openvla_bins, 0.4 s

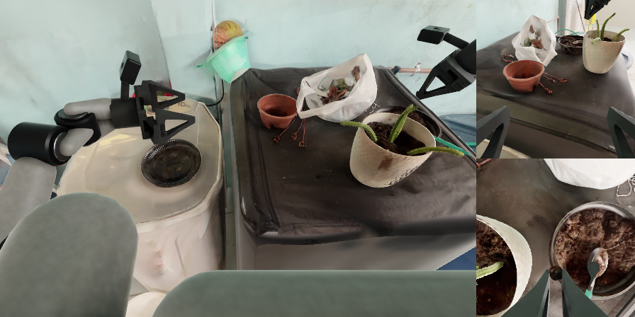R 433 -152 549, -27 42 87, 75 -48 46, 10. L -112 -105 490, 92 -16 35, 36 66 -65, 89. Base. Camera 472, -1 -70 -72

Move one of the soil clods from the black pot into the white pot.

113 163 98 122 129 123 11 128 128 128 128 128 128 252 128 128 128
